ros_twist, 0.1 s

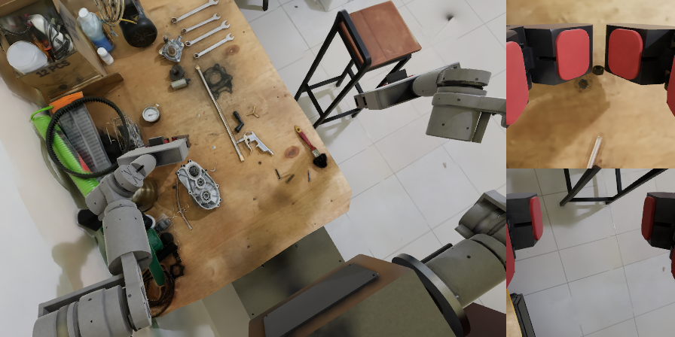R 439 -497 227, 26 -30 -92, -23 -94 24, 106. L 685 159 35, 41 -16 -90, -34 -94 1, 2. Camera 292 40 1056, 15 -9 -98, -49 -87 1

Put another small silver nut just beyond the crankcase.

right_twist: {linear: {x: 0.000, y: 0.000, z: 0.000}, angular: {x: 0.00, y: 0.00, z: 0.00}}
right_gripper: {position: 0.106}
left_twist: {linear: {x: -0.003, y: -0.010, z: -0.030}, angular: {x: 0.00, y: 0.00, z: 0.00}}
left_gripper: {position: 0.000}
